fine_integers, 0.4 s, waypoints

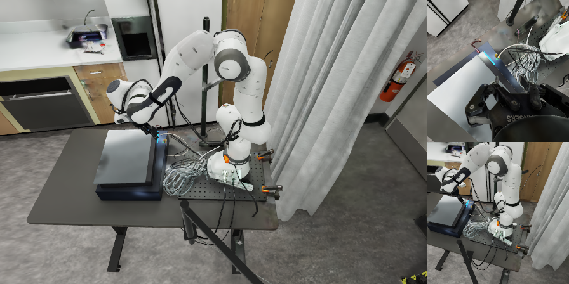R -433 60 225, 23 12 -97, 80 -58 12, 64. Camera -116 -743 1155, -1 64 -77, 100 2 0
-43308,5971,22500,27607,14364,4130,6425

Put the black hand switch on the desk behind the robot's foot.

-30220,11865,19046,30494,7695,6903,6405
